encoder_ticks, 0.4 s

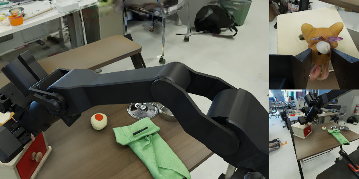R joints 19 149 125 -20 0 -1, 632 218 139, 68 24 -69, 34 -94 1, 24. Camera 133 333 576, 59 -55 -59, -69 -73 0
2263,3740,3472,1820,2043,2036,24

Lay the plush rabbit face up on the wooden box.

2263,3752,3478,1829,2043,2036,19
